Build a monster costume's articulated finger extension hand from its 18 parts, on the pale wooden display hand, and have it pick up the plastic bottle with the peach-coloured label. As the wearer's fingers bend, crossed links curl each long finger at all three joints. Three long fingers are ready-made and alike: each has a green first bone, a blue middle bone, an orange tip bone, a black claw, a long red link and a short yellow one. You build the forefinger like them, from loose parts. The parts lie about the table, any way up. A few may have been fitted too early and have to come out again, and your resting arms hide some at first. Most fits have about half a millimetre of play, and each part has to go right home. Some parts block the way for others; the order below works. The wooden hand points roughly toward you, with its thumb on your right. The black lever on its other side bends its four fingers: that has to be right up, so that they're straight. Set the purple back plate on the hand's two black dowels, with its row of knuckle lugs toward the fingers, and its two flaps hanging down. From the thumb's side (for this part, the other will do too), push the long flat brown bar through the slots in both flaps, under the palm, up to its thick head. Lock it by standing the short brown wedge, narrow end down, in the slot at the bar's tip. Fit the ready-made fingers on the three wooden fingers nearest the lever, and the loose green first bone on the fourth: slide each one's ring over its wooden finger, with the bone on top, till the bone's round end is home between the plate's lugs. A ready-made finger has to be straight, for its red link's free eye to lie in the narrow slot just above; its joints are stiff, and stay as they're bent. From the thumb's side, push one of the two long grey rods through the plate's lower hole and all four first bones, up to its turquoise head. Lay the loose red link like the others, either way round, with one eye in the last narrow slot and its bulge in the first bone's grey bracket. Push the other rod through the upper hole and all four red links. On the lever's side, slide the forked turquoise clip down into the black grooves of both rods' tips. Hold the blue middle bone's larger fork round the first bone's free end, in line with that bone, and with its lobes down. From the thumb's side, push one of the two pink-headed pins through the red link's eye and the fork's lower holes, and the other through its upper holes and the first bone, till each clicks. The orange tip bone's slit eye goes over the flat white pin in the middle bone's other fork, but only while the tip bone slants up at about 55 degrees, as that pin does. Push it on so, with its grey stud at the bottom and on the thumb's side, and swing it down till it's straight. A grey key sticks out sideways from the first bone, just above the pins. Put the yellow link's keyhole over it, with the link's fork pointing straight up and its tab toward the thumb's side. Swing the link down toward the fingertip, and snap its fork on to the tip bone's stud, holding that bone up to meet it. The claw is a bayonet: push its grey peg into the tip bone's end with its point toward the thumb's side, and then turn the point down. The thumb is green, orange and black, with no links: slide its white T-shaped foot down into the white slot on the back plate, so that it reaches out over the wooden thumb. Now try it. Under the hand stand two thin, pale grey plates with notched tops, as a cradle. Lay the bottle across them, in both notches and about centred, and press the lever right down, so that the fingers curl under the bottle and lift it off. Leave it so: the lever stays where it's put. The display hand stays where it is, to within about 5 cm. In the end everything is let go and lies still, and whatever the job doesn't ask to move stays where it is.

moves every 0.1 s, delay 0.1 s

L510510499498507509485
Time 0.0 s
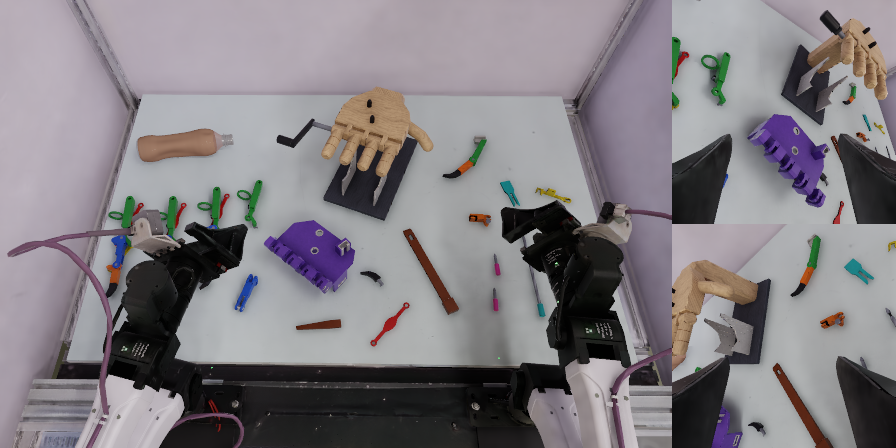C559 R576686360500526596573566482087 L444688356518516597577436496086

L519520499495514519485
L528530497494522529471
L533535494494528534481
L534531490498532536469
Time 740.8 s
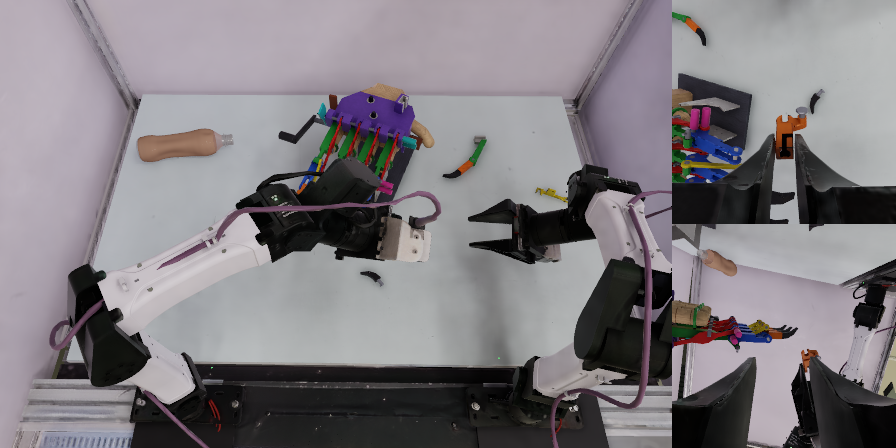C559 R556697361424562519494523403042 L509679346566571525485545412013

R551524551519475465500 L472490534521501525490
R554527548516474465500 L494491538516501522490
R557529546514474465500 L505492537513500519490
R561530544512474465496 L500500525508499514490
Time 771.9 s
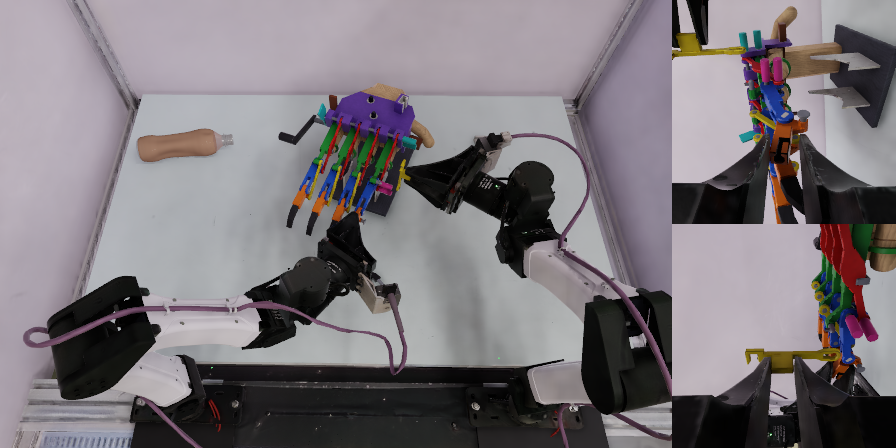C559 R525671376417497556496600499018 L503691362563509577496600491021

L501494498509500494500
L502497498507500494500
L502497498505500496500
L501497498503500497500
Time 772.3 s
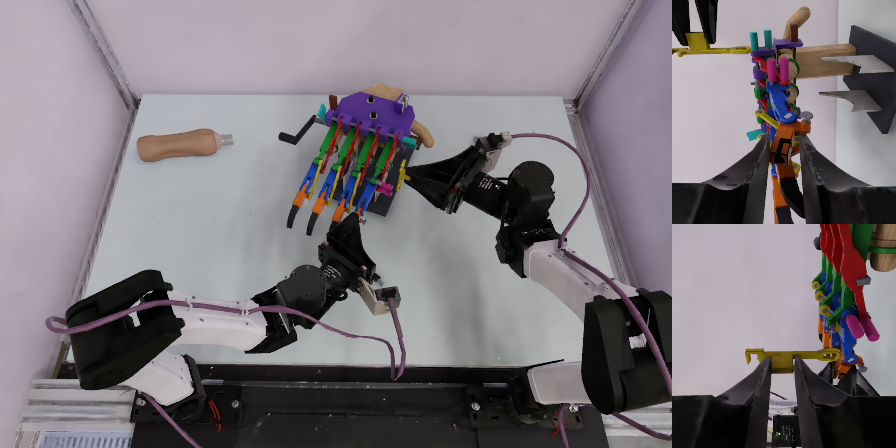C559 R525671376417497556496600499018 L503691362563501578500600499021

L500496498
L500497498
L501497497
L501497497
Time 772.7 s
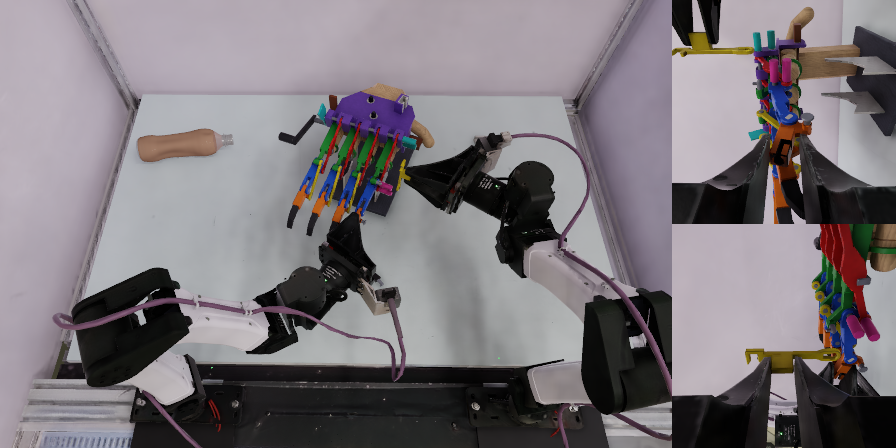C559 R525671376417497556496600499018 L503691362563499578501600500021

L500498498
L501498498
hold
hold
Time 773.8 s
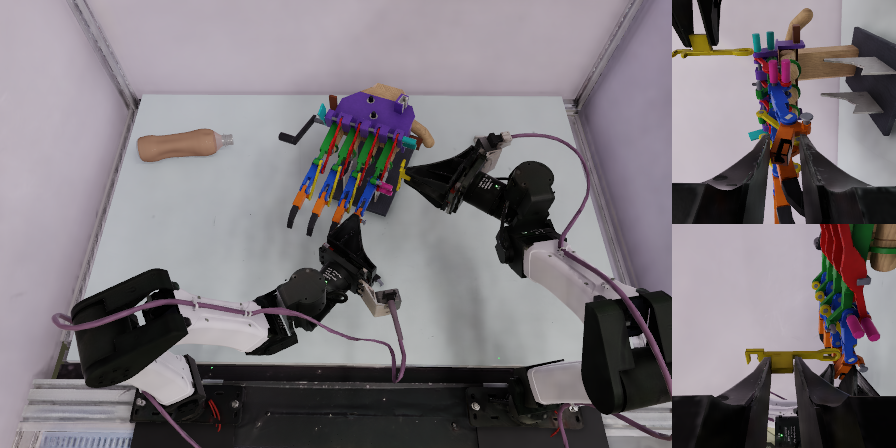C559 R525671376417497556496600499018 L503691361563501577500600499021

L501496501489500503500
L501496501489501503500
L501497501488501504500
L501497500488501504500
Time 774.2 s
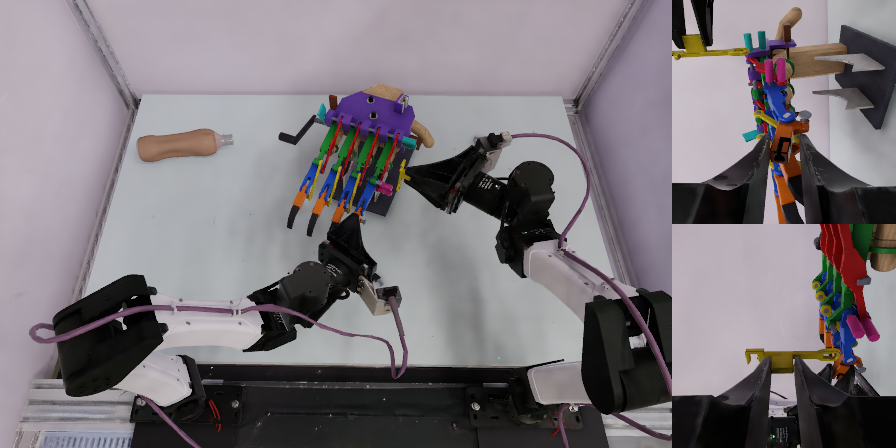C559 R525671376417497556496600499018 L503690361563509577496600492021

L501497500487501504500
L501498500487501504500
L500498500486502504500
L499498500486501504500
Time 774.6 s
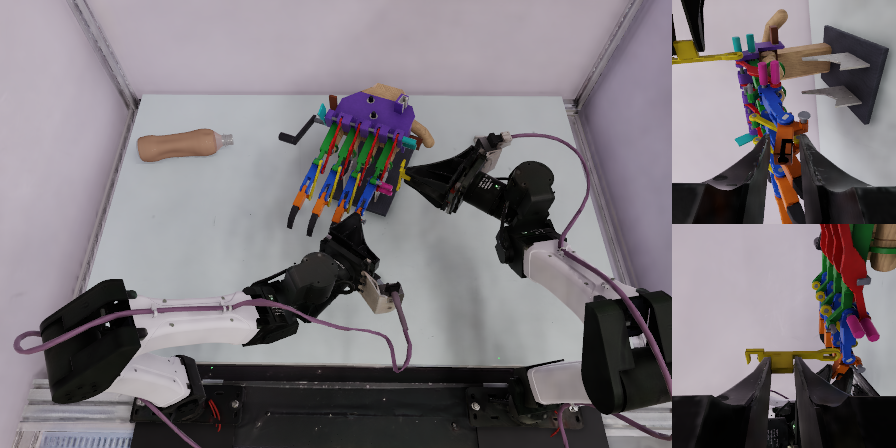C559 R525671376417497556496600499018 L504690361562519576492598482021

L497498501489501503500
L497497501492500501500
L496498501495500500500
L497495501497500499500
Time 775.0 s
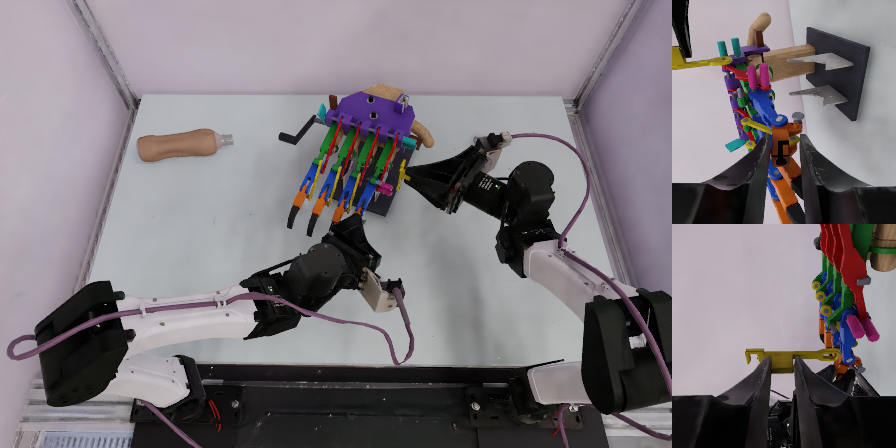C559 R525671376417497556496600499018 L504691360562528574487596475021

L498492502497500498500
L498492502497500498500
L499492502
L500494501
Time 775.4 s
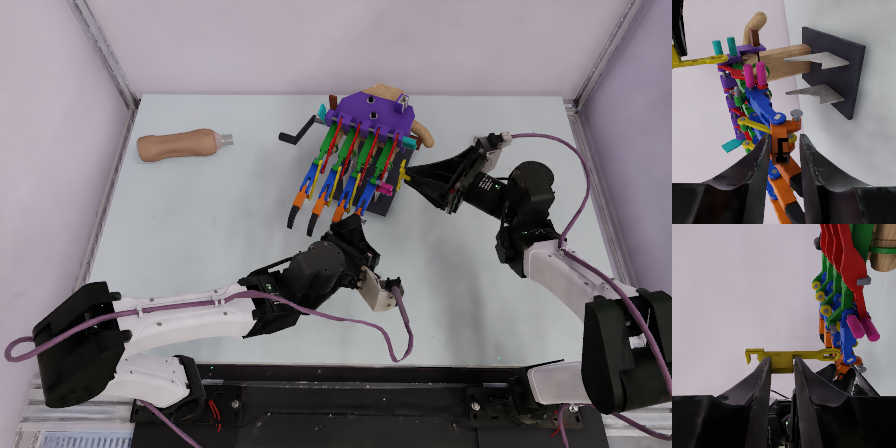C559 R525671376417497556496600499018 L503691361562530573487595472021

L501496500
hold
L500498501
L500497501
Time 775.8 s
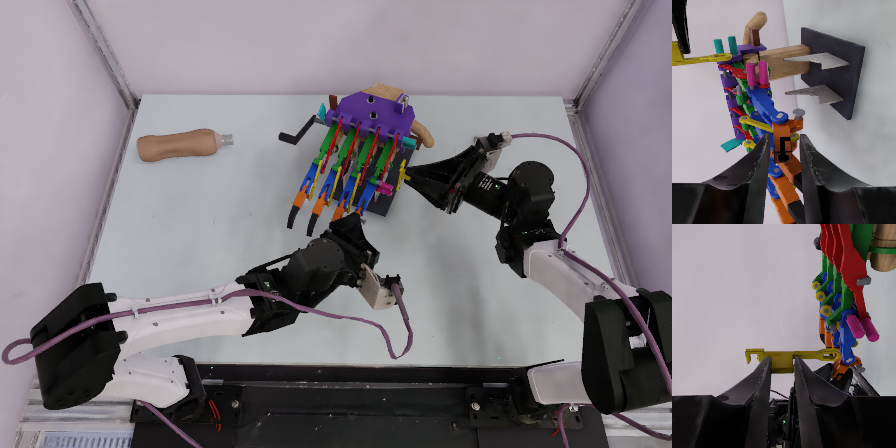C559 R525671376417497556496600499018 L503690361562530572488595471021

L500497501
L501497500
L501498500
L500498500
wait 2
L500499500501500500478
L500499500501500500478
L501500500501500500487
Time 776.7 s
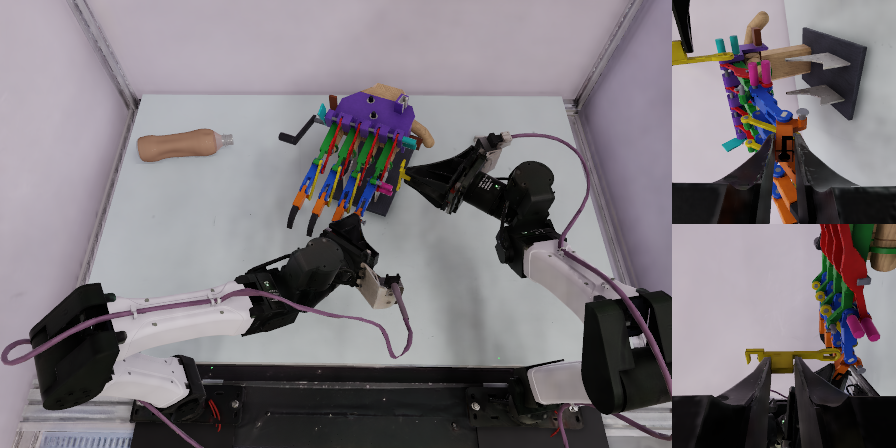C559 R525671376417497556496600499018 L503690361562530572488595471013

L501500500501500500487
L501500500501500500487
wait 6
L500501500502500500490
L499501500504500499490
L499502500505500498490
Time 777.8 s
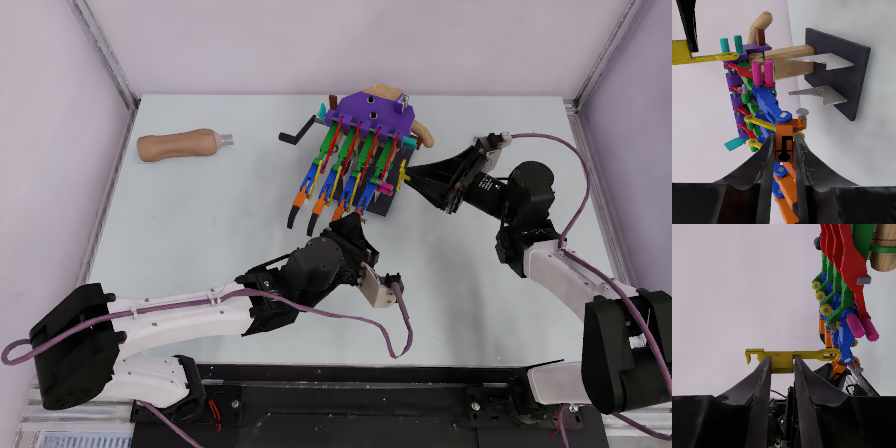C559 R525671376417497556496600499018 L503689361562528573489596473013

L499504500505500498490
L499504499505500498490
L500506499505500499490
L500507499505500499490
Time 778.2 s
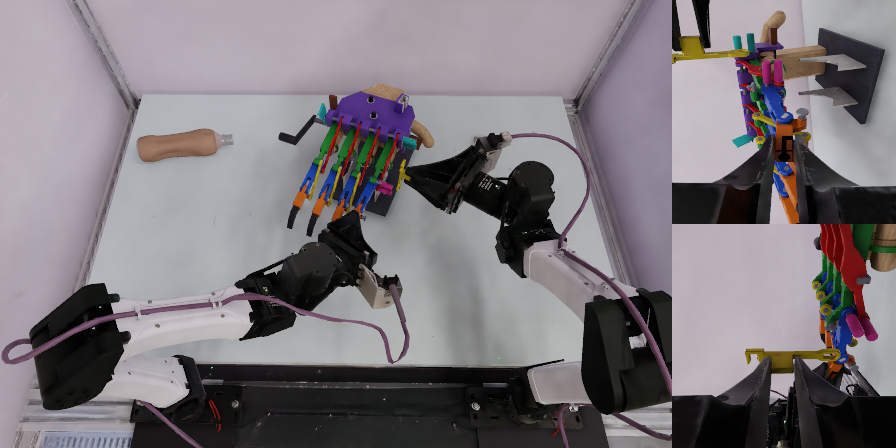C559 R525671376417497556496600499018 L503688361563521574493597479013

L500508499504500500490
L500507499504500500490
L500506499504500500490
L500507499505500499490
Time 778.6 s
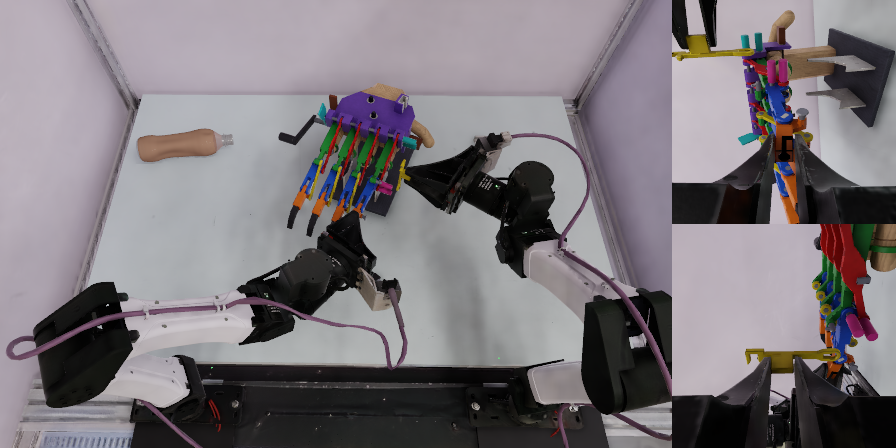C559 R525671376417497556496600499018 L503688361564515575495599484013

L500507499505500499490
L500507499503500500490
L500506499
L500506499
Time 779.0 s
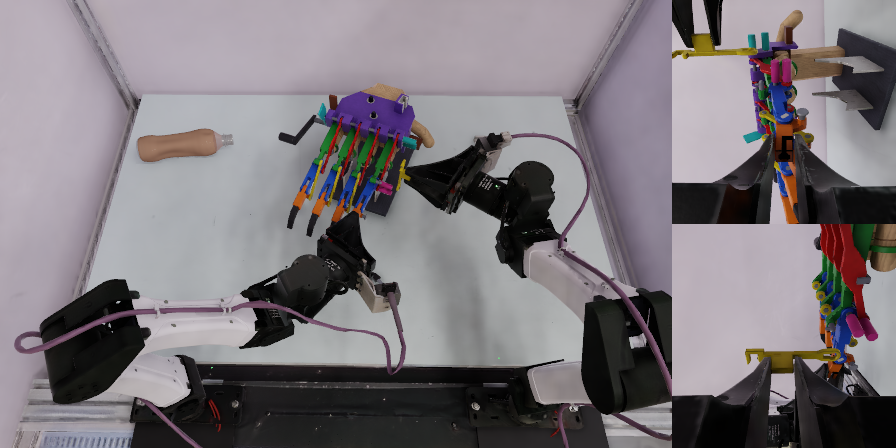C559 R525671376417497556496600499018 L503688361564510576498599489013

L500507499
L500509499
L500510499498500503490
L500510499498500503490
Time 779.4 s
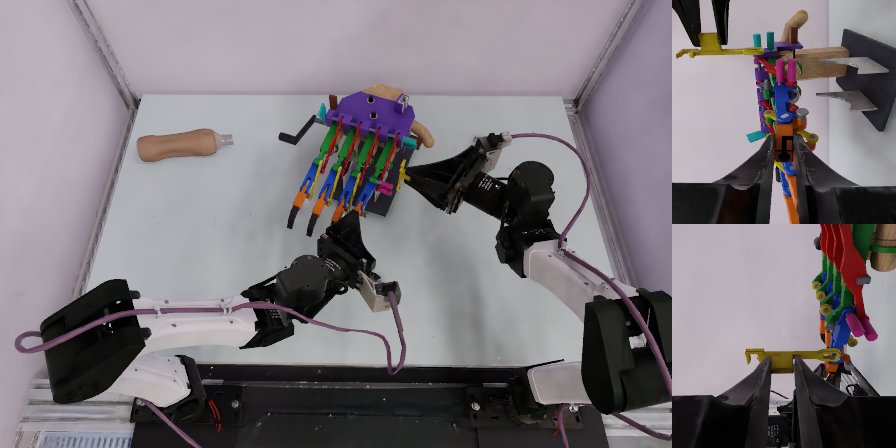C559 R525671376417497556496600499018 L503687361564508576499600490013

L500508499
L500506499
L500504500
L499504500
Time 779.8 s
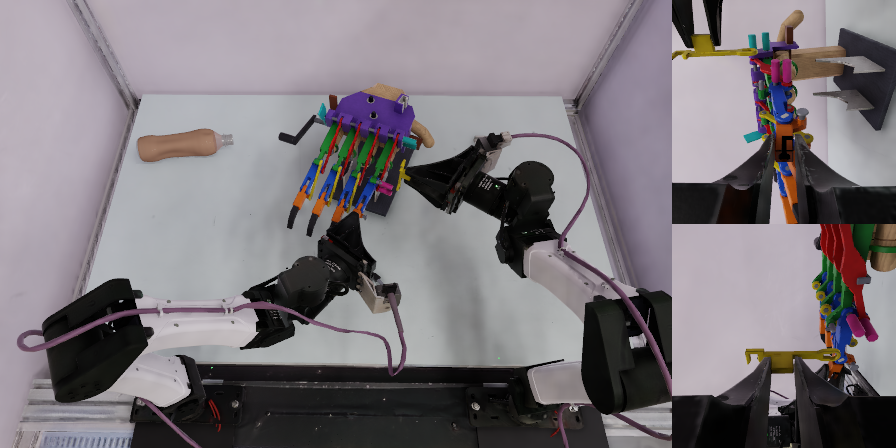C559 R525671376417497556496600499018 L503688361564509576498599490013

L500504500
L500503500
L500502500
hold
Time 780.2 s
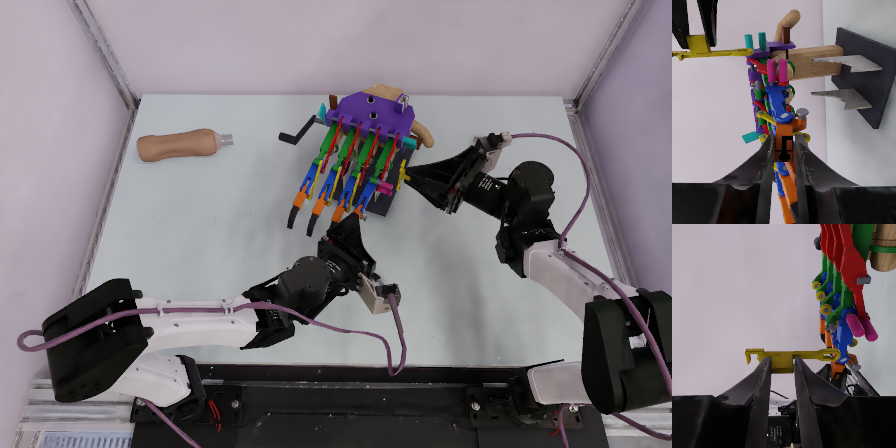C559 R525671376417497556496600499018 L503689361564511576496599489013

hold
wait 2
L500499500502500498490
L500499500503500498490
L500498500505500497490
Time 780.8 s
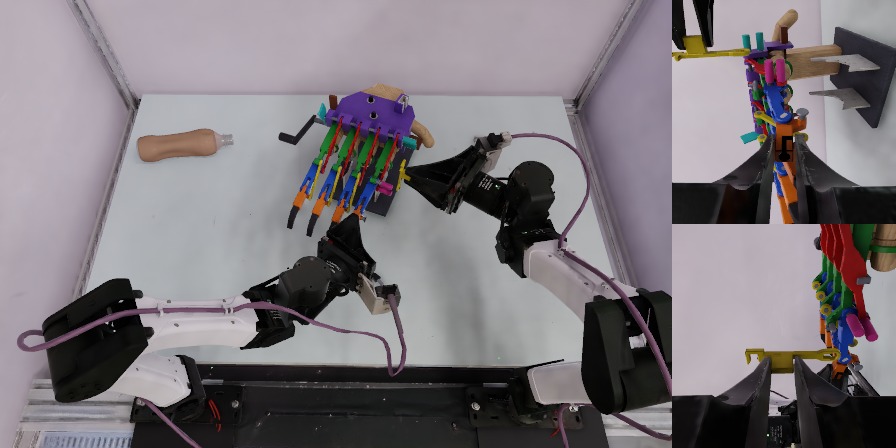C559 R525671376417497556496600499018 L503690361564511576496599489013

L500496500506500496490
L500493500507500496490
L500492500507500496490
L500491500508500496490
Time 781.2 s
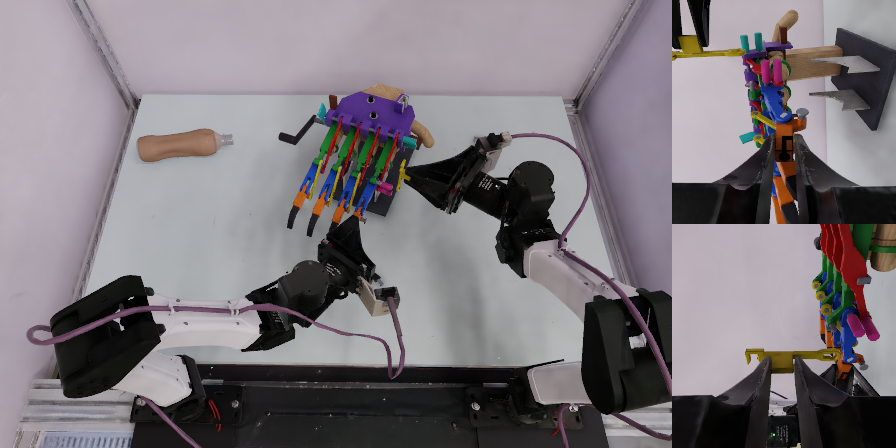C559 R525671376417497556496600499018 L503691361564508576497600492013

L500490500508500496490
L500490500508500495490
L500489500508500495490
L500489499509500495490
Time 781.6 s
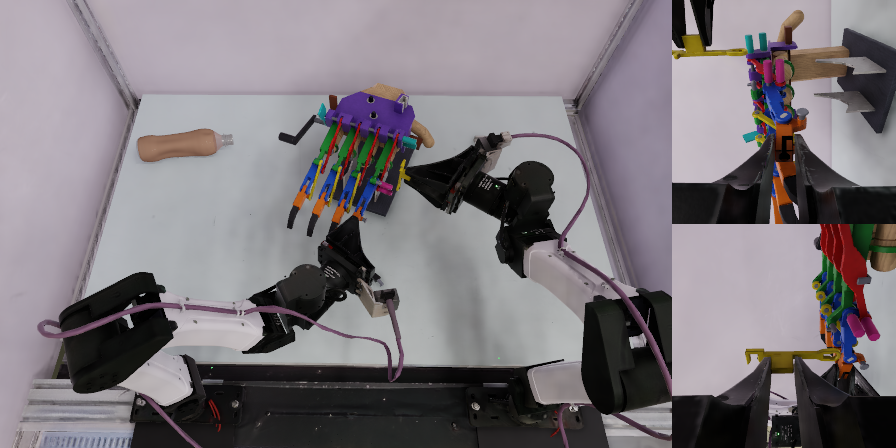C559 R525671376417497556496600499018 L503692361564504577499600496013

L500488499509500495490
L500488499509500495490
L500487499509500495490
L499487499509500495490
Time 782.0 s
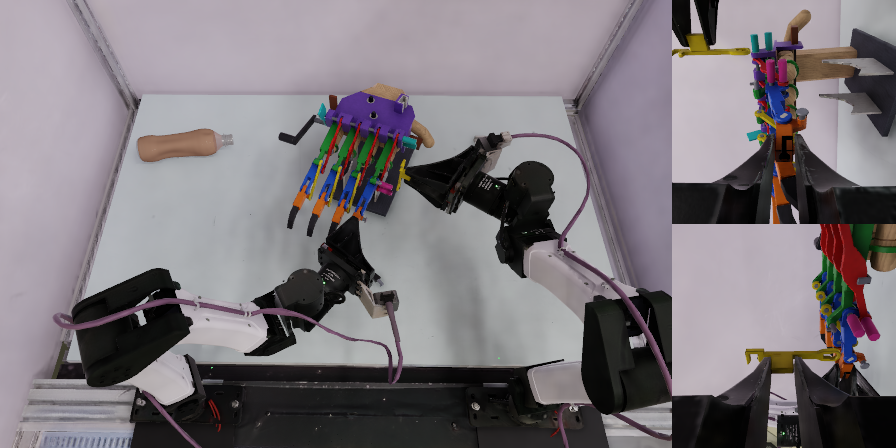C559 R525671376417497556496600499018 L503692361564499577501600501013

L499486499509500495490
L499486499507500495490
L499486499506500496490
L499486500505500496490
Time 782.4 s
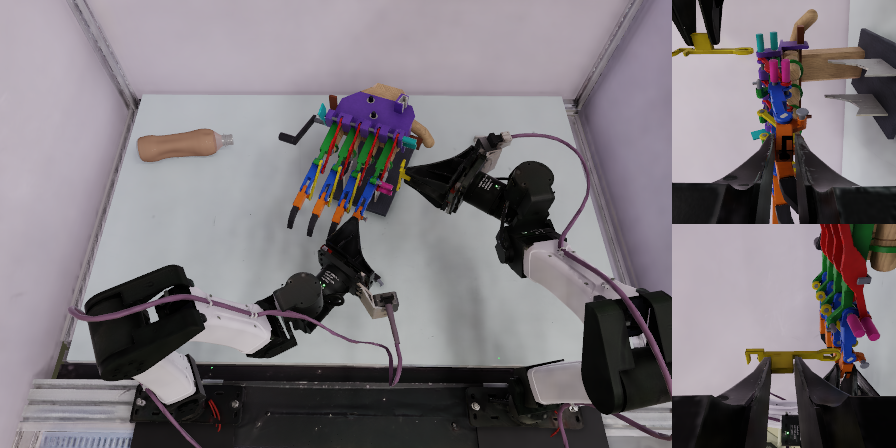C559 R525671376417497556496600499018 L503692361564495577503600505013

L499488500504500497490
L499491500503500498490
L500495499
L500497499
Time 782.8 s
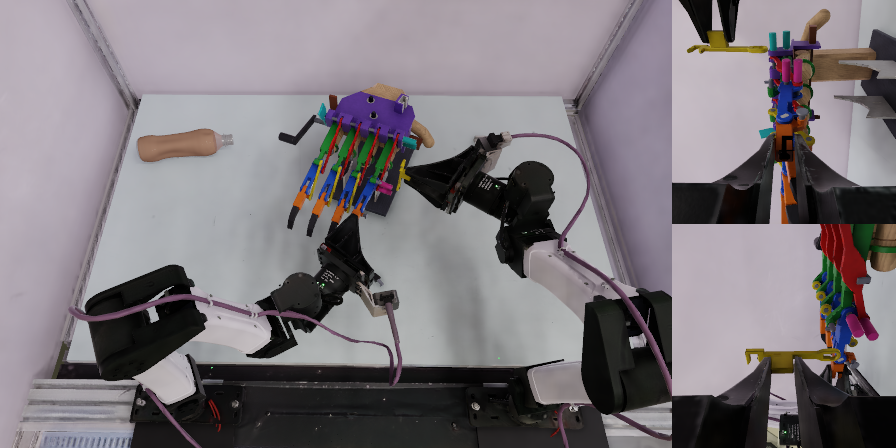C559 R525671376417497556496600499018 L503689361564491576505600508013

hold
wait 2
R495501501501500499490
R492503503503499498490
R489504504503499497490
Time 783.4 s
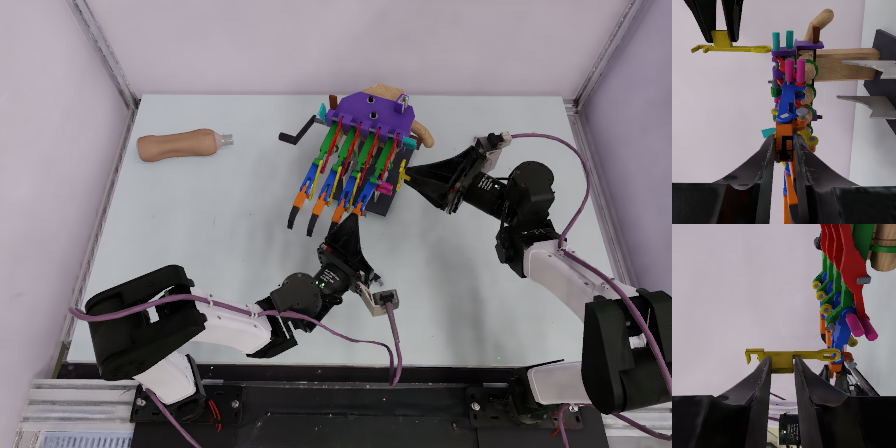C559 R524671376417497555496600499018 L503689361564490576505599509013

R492503505503500498490
R493499506504500498490
R493495507506501498490
R492495509506501498490
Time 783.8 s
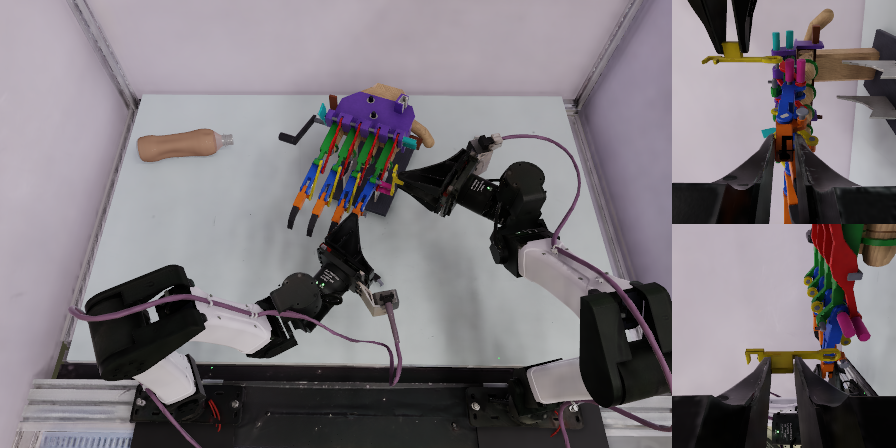C559 R521674376415499553498600498018 L503689361564490576505599509014

R491493509506501499490
R492492509505502500490
R495492508505502500490
R497491507504502500490
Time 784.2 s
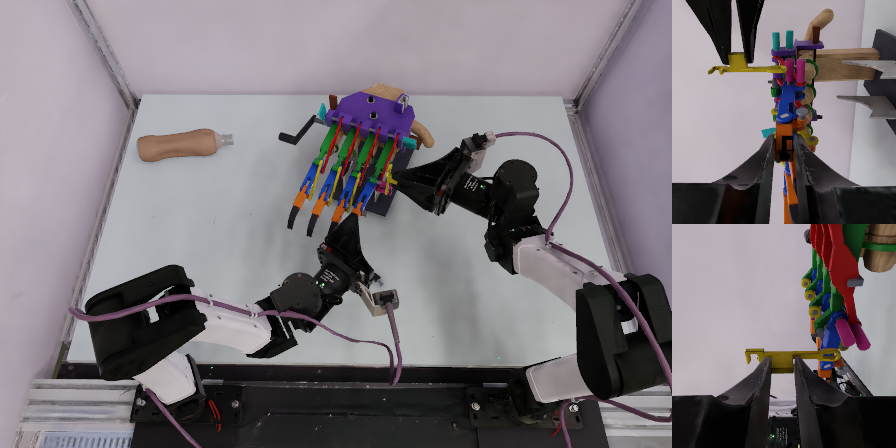C559 R519674377415500552499600499018 L503689361564490576505599509014

R499491506504502500490
R499491506504502500490
R499492506504502500490
R499492505504502500490
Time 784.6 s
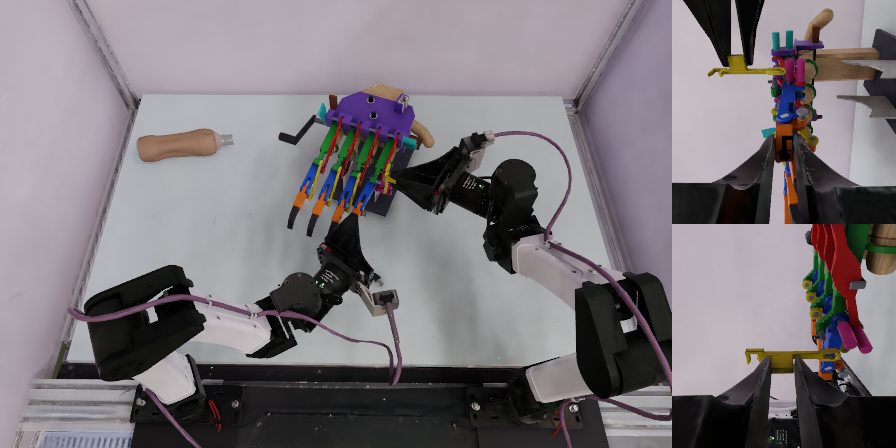C559 R519674377415499553499600500018 L503689361564490576505600509014

R499493504503502500490
R500496503
R500498502
hold
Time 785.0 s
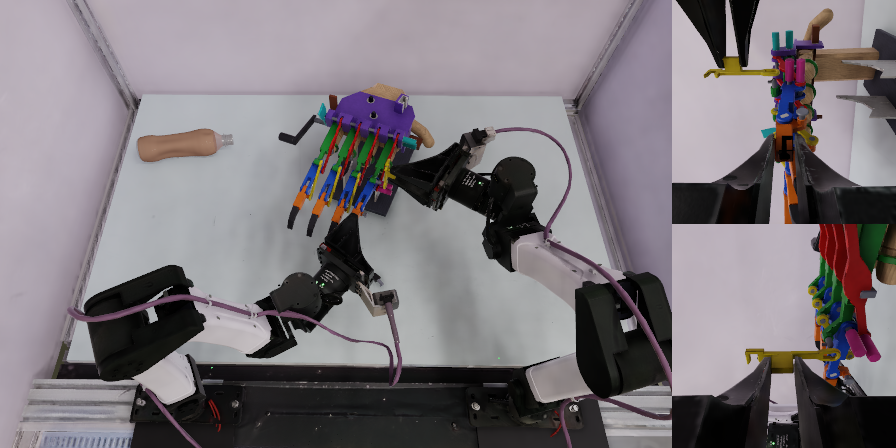C559 R518672379416498554499600503018 L503689361564490576505600509014

hold
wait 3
R498501500
R495502501
R496502501
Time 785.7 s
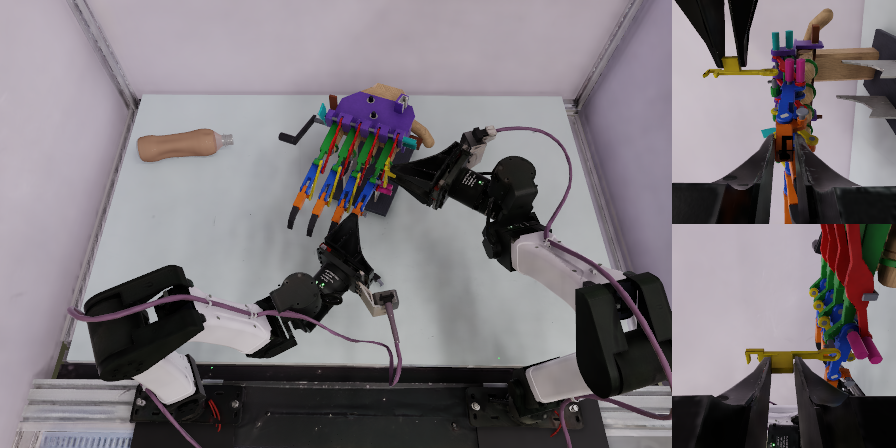C559 R518672379416498554499600503018 L503689361564490576505600509014

R497501501
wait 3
R500498501
R499498501
R499498501
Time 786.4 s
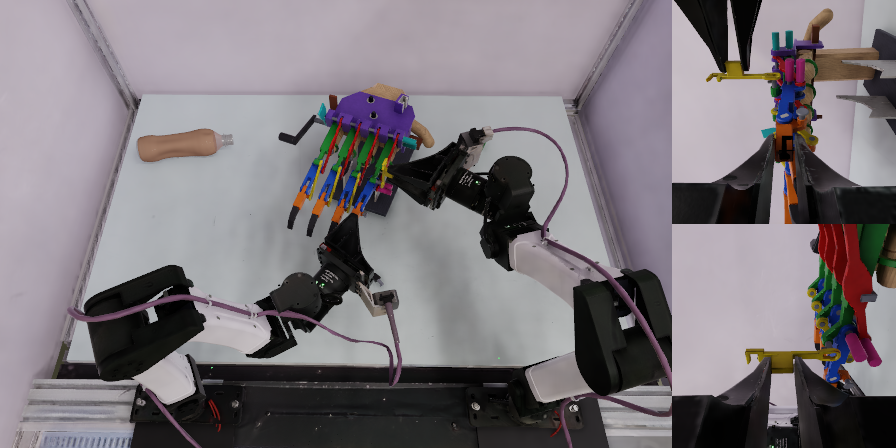C559 R517673379416498554499600503018 L503689361564490576505600508014

hold
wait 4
R499502500
hold
hold
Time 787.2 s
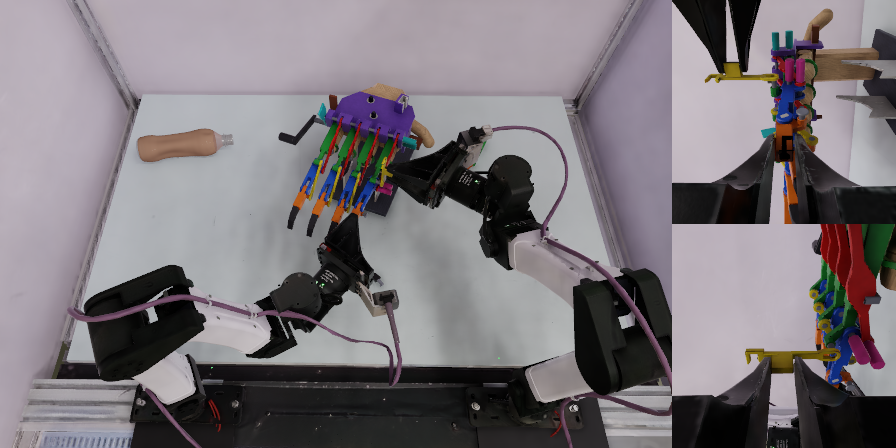C559 R517672379416498554499600503018 L503689361564490576505600508014

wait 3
R499500501
R498500501
R498500501
R498500501
hold
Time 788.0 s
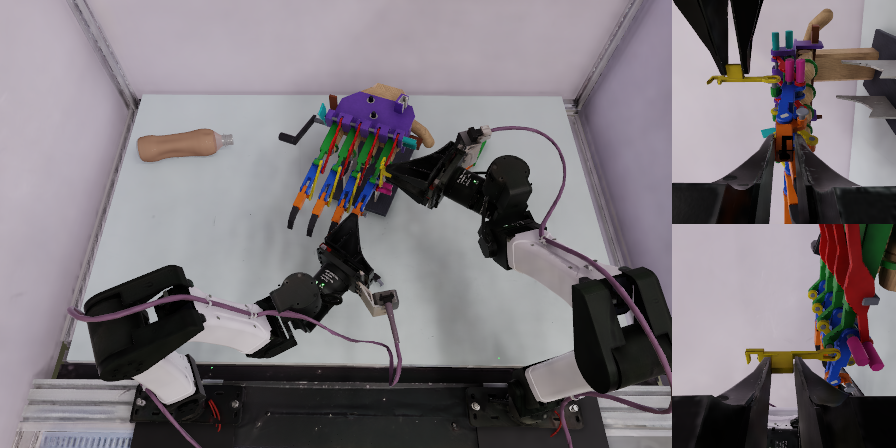C559 R517673380416498554499600503018 L503689361564490576505600508014

hold
R499499501
R499498501
R499499501
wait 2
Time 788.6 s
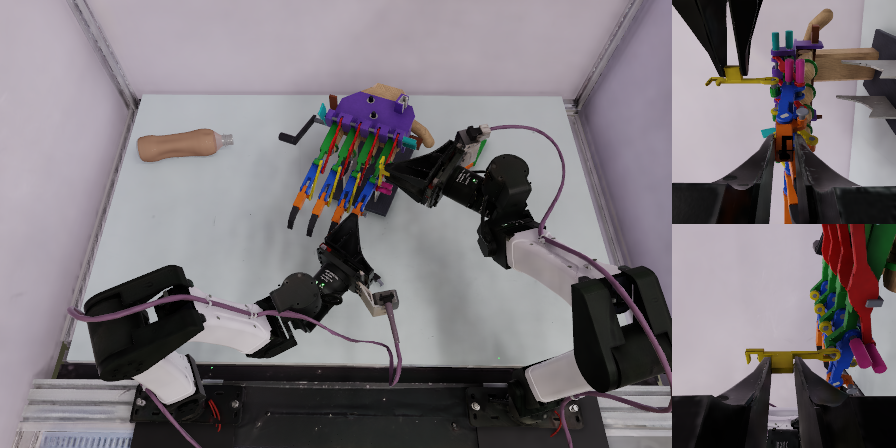C559 R516672380416497554499600503018 L503689361564490576505600508014

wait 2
R499500501
R498500501
R496500502
R496500502
R497500502
hold
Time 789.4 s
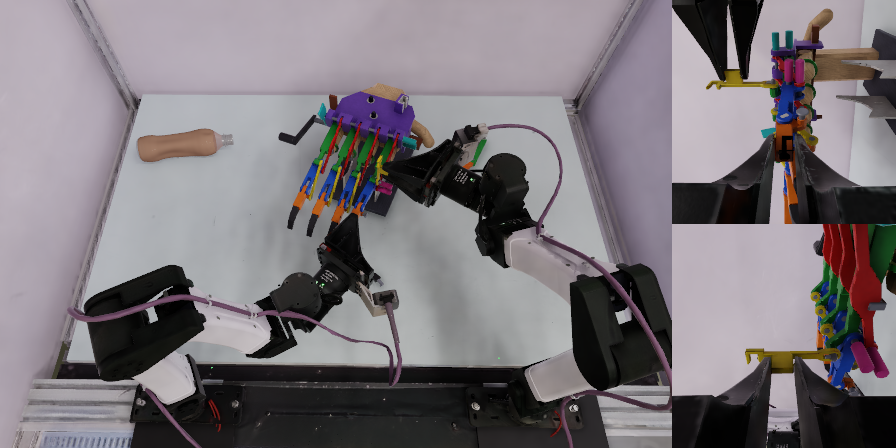C559 R515672380416497554499600503018 L503689361564490576505600508014

hold
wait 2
R500501499504500498490
R499501497508500496490
R498501496511500495490
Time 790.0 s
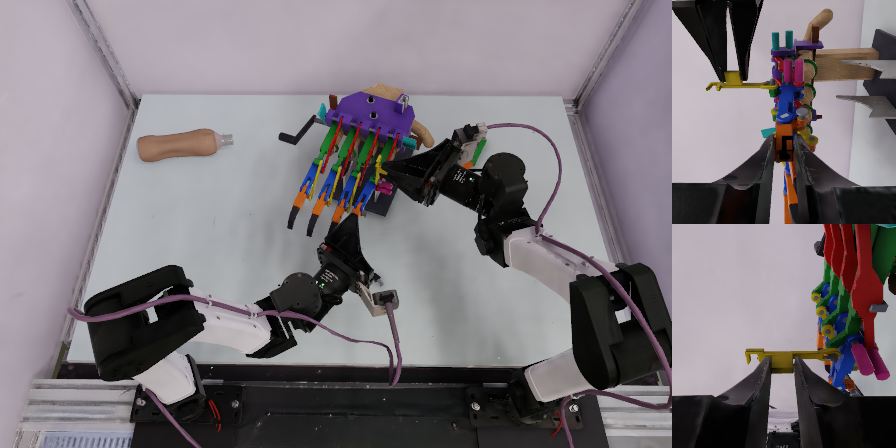C559 R515672380416497554500600504018 L503689361564490576505600508014

R499500495513500494490
R499499494515500494490
R500499493517501494490
R500499493518501493490
